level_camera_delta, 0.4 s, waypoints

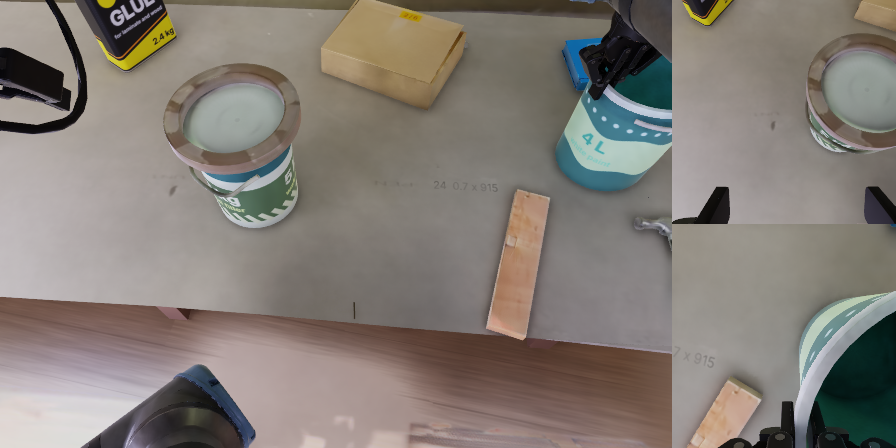R 397 540 553, 0 100 0, 98 0 21, 11. L -336 333 354, 5 88 47, 99 0 -11, 88. Camera 743, -4 86 51, 100 4 0

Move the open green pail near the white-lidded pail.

R500489500500500500489
